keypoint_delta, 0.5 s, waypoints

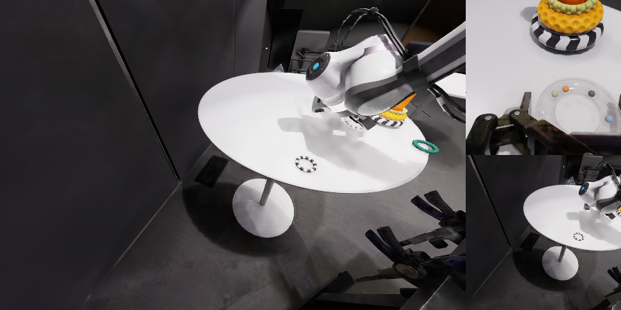R 497 314 484, 80 57 16, 19 0 -98, 88. Camera 329, 1 73 69, 100 -1 0

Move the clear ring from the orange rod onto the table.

R485487492495502505502501506
